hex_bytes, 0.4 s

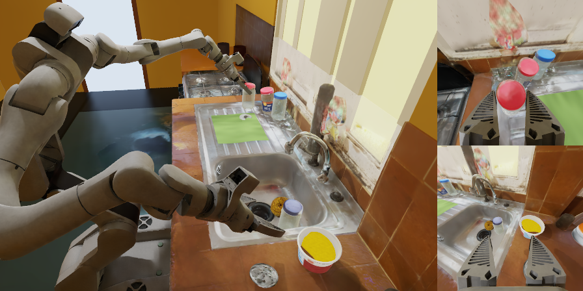R 127 559 477, 65 66 38, 50 0 -87, 110. L 172 583 1424, 70 72 1, 1 1 -100, 83. Camera 858, 0 56 83, 100 0 0

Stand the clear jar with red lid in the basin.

80080080080080080013C91D8946E5800800800A4E
